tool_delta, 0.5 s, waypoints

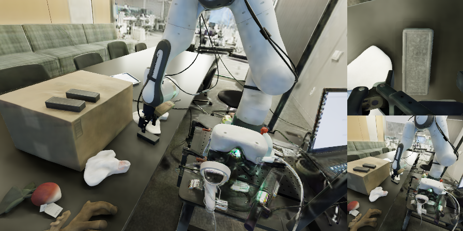R -57 566 756, 0 100 -1, -51 -1 -86, 89. Camera 644, 8 52 85, 99 -14 0

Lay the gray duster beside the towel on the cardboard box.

R496493560500500500501
